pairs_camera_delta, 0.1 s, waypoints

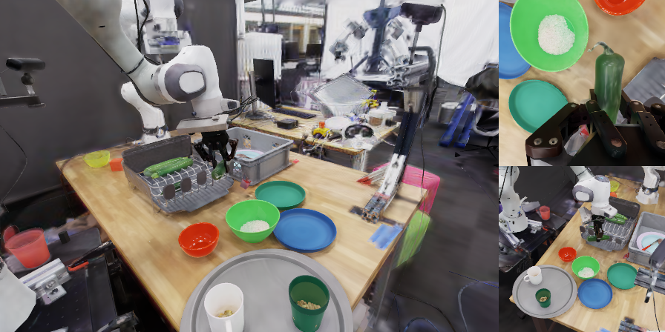R -87 8 768, 15 91 39, -97 6 24, 34. Camera 502, -5 -90 -43

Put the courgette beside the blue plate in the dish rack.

position x=-82 y=-68 z=+125 rotation rx=-0.6 ry=+26.9 rz=+9.8 grip=-34
